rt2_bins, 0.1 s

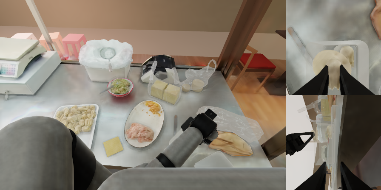R 225 -285 6, 91 41 0, -1 0 -100, 20. L 406 -169 90, 41 -20 -89, -72 -67 -18, 14. Base. Camera 65 61 681, 71 0 -71, 0 -100 0

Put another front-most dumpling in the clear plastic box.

0 128 128 128 128 128 128 193 130 128 122 127 127 128 217 128 128 128
